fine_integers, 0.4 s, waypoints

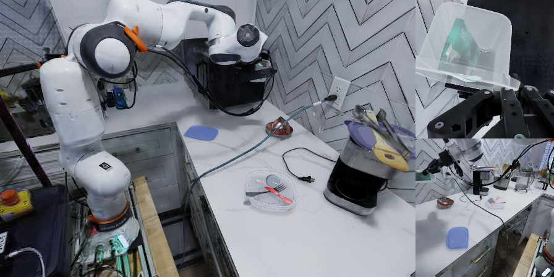R 703 245 315, 53 67 -51, -84 50 -21, 7. Camera 109 -551 589, 35 74 -57, 90 -44 -2
70278,24495,31502,-11604,17943,3945,698

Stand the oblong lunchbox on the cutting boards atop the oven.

70368,30440,41830,-11377,18133,4042,6
